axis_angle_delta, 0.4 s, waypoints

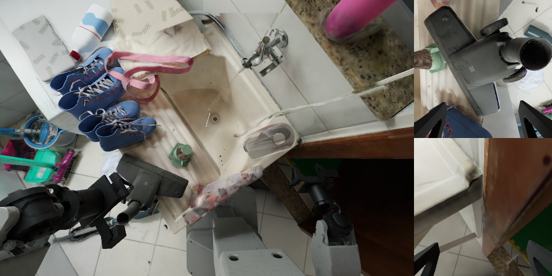R 360 -254 273, 78 -3 -62, -2 -100 2, 89. L 312 364 435, -8 -21 -97, -62 77 -12, 74. Camera 410 147 933, 11 -5 -99, -3 -100 4

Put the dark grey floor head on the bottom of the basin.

left position: -3.3 3.1 -0.6; rotation: -0.24 -0.86 0.44 4.3; gripper: 7.5
